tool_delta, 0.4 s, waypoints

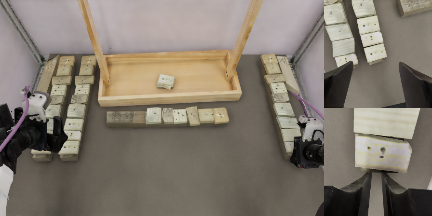R 461 840 287, -7 87 50, 100 3 10, 17. L -334 679 311, 19 69 70, 97 -1 -25, 80. Camera 875, -1 86 51, 100 1 0

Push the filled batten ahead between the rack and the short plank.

R541515507493505500499 L500500500500500500501
